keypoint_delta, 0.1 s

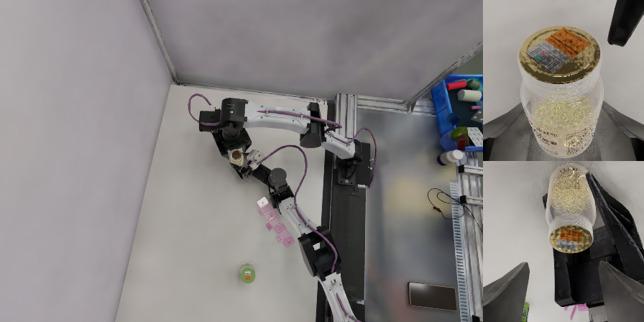R -20 912 291, -3 100 0, 91 3 40, 61. L -14 1006 291, -82 3 58, 58 1 82, 51. Camera 1044, 0 96 27, 100 0 0

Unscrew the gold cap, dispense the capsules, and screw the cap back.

R500500500504500502496500498 L501497501476496466522497532
